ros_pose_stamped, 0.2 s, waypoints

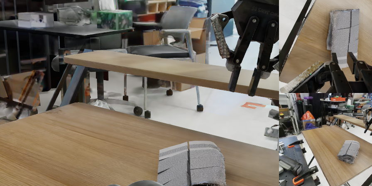R 638 -135 172, -11 19 -98, -50 84 22, 24. Camera 104 -382 312, 75 61 -26, 63 -78 0
pose: {position: {x: 0.6383, y: -0.1345, z: 0.1725}, orientation: {x: 0.263, y: -0.959, z: -0.105, w: 0.028}}
gripper: {position: 0.0236}

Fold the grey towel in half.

finished: true
